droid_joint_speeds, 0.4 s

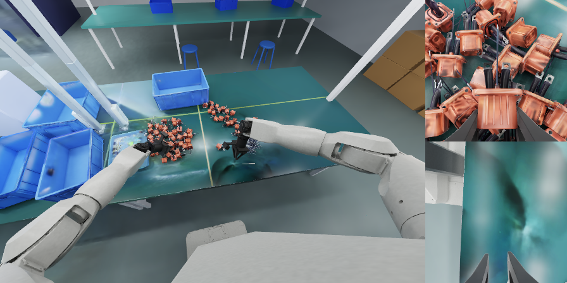R joints -53 -45 83 82 -8 -30 75, 497 -179 118, -36 24 -90, 93 7 -36, 17. L joints 38 41 -64 -63 37 12 30, 685 220 71, 44 -56 -70, -79 -61 0, 32. Torso joints -182. Base. Head -12 57. Camera 170 45 852, 53 -12 -84, -20 -98 2

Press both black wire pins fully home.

[0.00, 0.00, 0.00, 0.00, 0.00, 0.00, 0.00, 0.80, 0.04, -0.04, 0.00, 0.12, -0.02, -0.05, 0.06, 1.00, 0.000, 0.000, 0.000, 0.000, 0.00, 0.00]
